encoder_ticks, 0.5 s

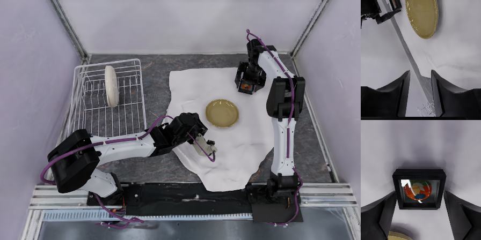R joints 3 143 126 -60 6 20, 508 -280 22, 24 -9 -97, -30 -95 1, 82. L joints -58 83 43 6 -10 83, 265 -9 130, 56 -60 -57, -41 40 -82, 33. Camera -160 47 890, 49 0 -87, -1 -100 -1
2084,3671,3486,1366,2117,2276,82,1386,2993,2536,2113,1931,2988,33

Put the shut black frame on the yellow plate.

2083,3676,3498,1366,2119,2275,82,1401,2901,2540,2006,1958,2991,34
